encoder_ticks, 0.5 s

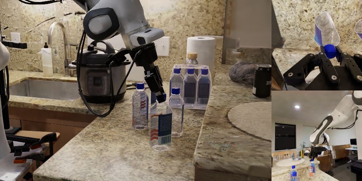R joints -3 -2 2 -133 4 153 -1, 599 -10 82, 37 -1 -93, 2 100 0, 30. Camera 662 -967 377, -14 95 -28, 99 15 0
2017,2028,2068,534,2088,3794,2037,30

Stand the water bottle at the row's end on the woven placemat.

2015,2010,2066,581,2089,3732,2035,0
